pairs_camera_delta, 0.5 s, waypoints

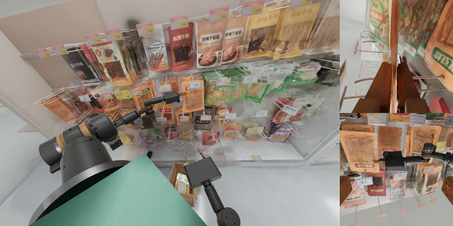R 118 208 608, -27 -61 74, -95 29 -10, 72. L 106 -143 838, 97 -26 3, -13 -38 91, 4. Base. Head 49 43. Camera 1356, -16 -77 -62

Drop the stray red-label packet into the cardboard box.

L: position x=-8 y=+37 z=-63 rotation rx=-4.8 ry=+6.4 rz=+3.3 grip=-2 | base forward=+0 left=+0 turn_left=+0.0 | head pan=-0.1 tilt=+0.0
